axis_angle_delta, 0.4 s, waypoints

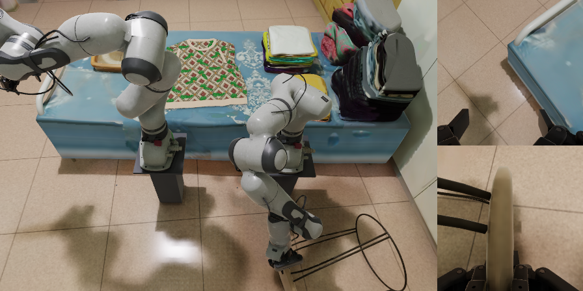R -506 -298 -243, -39 -21 -90, -27 96 -11, 26. L 8 763 372, 18 26 -95, 81 -59 0, 88. Camera -839 0 1162, 59 1 -81, 2 -100 0

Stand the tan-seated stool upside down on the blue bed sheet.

right position: 0.2 -0.2 1.8; rotation: -0.48 -0.78 0.39 0.3; gripper: 0.0
left position: 0.0 0.0 0.0; rotation: 0.16 0.24 0.96 0.1
